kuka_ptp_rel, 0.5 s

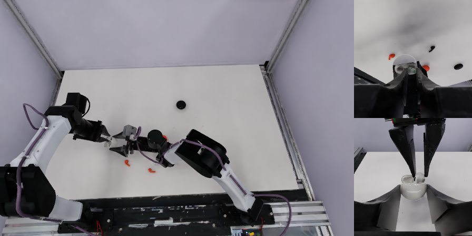R joints 53 136 69 73 -29 -3, 285 214 100, 13 99 11, 99 -14 8, 49. L joints -2 89 68 -59 6 -78, 300 244 124, 17 -11 -98, 95 -23 19, 16. Camera -83 -31 918, 50 -2 -86, -4 -100 0

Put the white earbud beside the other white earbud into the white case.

R: PTP_REL {A1 -0.25, A2 -0.09, A3 -0.17, A4 0.35, A5 -0.23, A6 -0.02}
R: GRIP(7.4)
L: PTP_REL {A1 0.00, A2 0.37, A3 -0.33, A4 0.63, A5 0.46, A6 0.30}
L: GRIP(0.4)
